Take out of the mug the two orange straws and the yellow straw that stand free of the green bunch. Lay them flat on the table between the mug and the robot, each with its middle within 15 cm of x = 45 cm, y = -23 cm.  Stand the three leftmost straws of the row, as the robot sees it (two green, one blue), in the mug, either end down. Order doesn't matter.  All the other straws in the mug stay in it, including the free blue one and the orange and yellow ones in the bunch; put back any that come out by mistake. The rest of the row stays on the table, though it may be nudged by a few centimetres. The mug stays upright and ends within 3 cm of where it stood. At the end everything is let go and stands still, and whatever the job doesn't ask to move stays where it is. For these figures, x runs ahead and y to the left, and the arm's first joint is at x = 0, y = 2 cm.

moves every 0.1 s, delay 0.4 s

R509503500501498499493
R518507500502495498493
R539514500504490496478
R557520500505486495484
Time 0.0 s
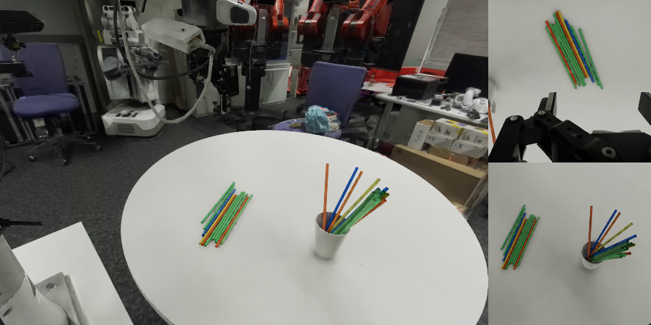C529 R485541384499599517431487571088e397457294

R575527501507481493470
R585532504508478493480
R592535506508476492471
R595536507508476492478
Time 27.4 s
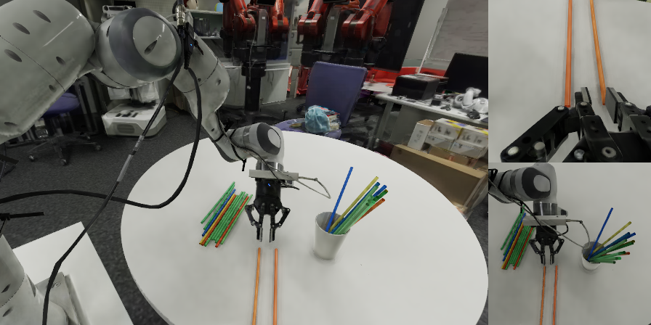C529 R520627367493560420401501510024e451510366

R527452508510525472500
R528455509510525472500
R529458510511524471500
R530460511511524471500
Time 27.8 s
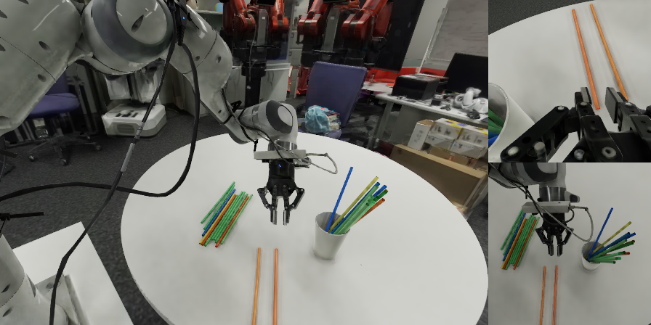C529 R529611369494566425407524529024e450503362

R531462512511524471500
R531464512511523471500
R532465513511523470500
R532467513511523470500
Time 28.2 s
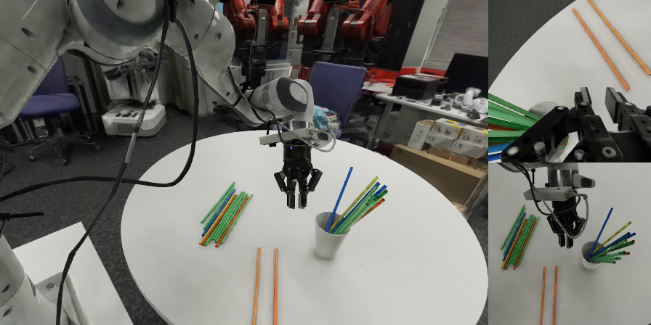C529 R539598370496573432427545552024e450498359

R531467513511523470500
R532469513511523470500
R532470513511523471500
R532471513511523471500
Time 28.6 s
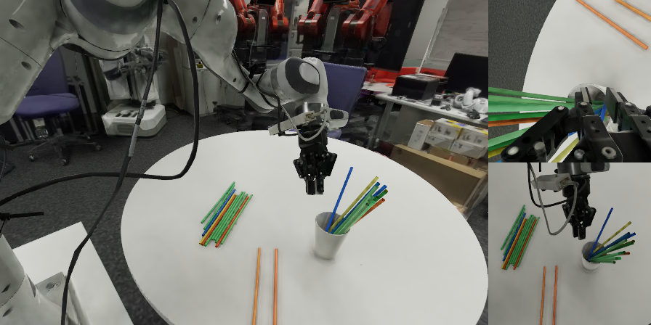C529 R548589372502578437453556568024e450495357

R533473513511523471500
R535475513510523470500
R536478513510522470500
R536482513509521471500
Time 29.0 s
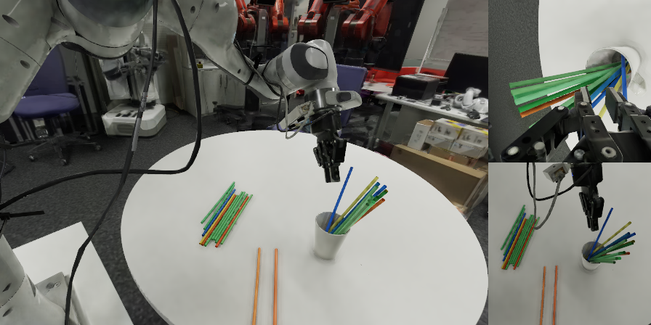C529 R560580374512581443493558581024e449494357

R535485514508520472500
R532493510507516477500
R530499507506513481500
R524507502504508487500
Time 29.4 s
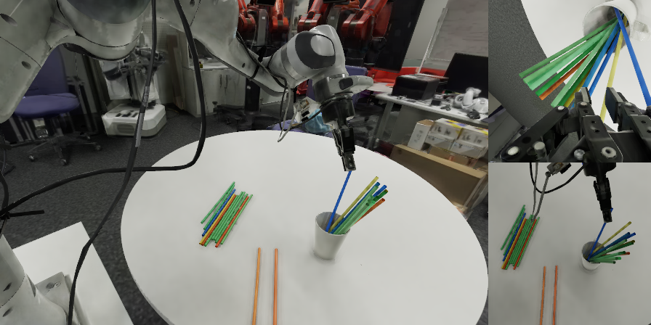C529 R568573375521581446525550583024e449494357

R521511498503504491500
R516509500503501494500
R512504503503500496500
R508499506503499497500
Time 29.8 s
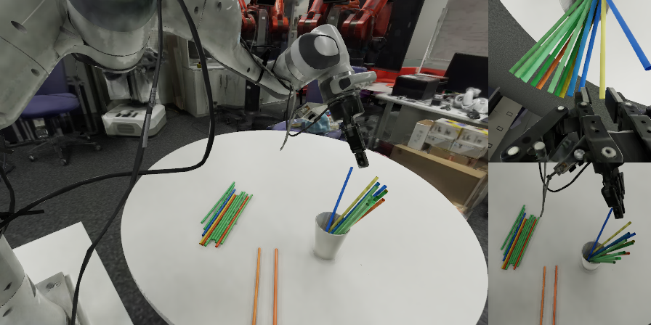C529 R577571375529578445552535578024e451498359

R506495508503499497500
R505495509503498497500
R505495508503498498500
R503496506
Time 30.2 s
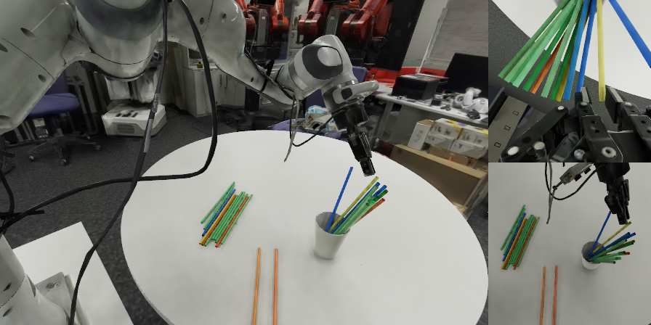C529 R580575373531577444556533576024e452501359

R501497504
R499498502
hold
hold
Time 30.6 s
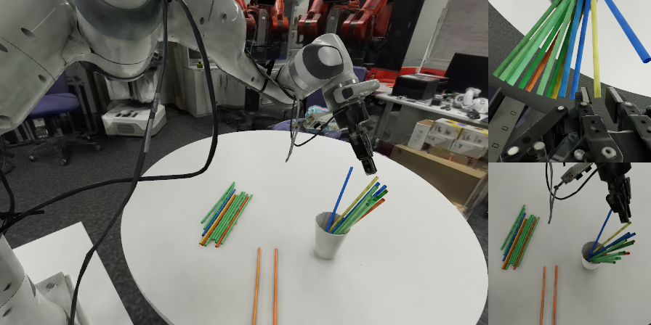C529 R581574374533578446556530577024e452501359

hold
R499501498
R499501498
R499501498
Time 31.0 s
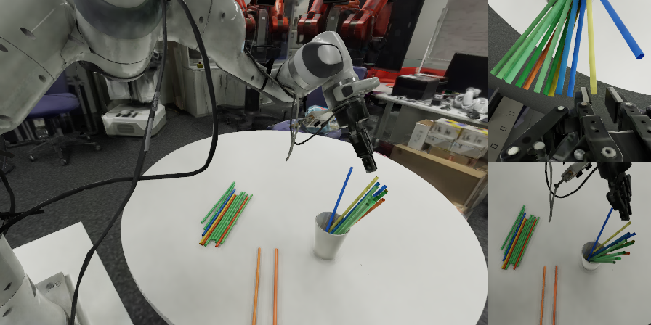C529 R582573375534578447556529578024e452501359

hold
hold
hold
hold
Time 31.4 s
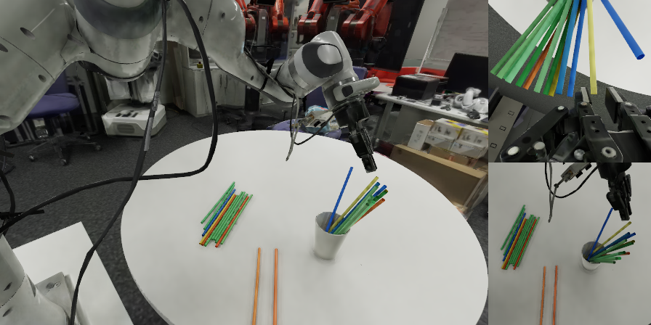C529 R582573375534578447556529578024e452501360

hold
R502504498
R504508495
R506513492
R509517489
R510518489
R511518490
R509513494
